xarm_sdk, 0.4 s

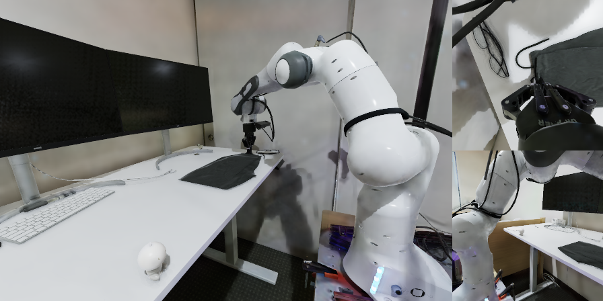R 533 -458 35, 1 0 -100, 10 100 0, 8. Camera 133 525 300, 48 -84 -24, -87 -48 -4
arm.set_servo_cartesian([533.5, -458.2, 34.6, 179.8, 0.5, 174.3])
arm.set_gripper_position(77)

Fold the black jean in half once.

arm.set_servo_cartesian([532.5, -460.1, 34.4, 180.0, 0.2, 174.3])
arm.set_gripper_position(0)
